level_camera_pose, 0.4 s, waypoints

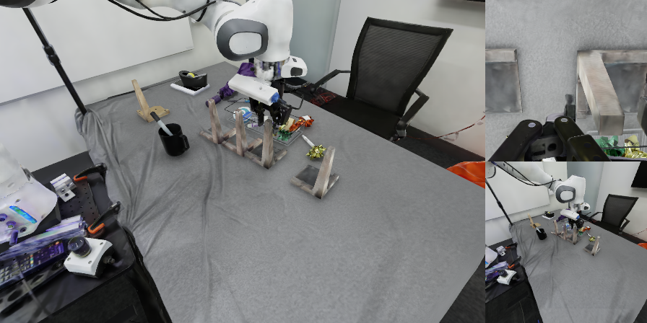R 52 439 633, -3 100 3, -71 -4 71, 56. Camera 611, -4 68 74, 100 6 0
R513610408497600503429496571056

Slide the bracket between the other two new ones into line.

R514611408496600503430496571056
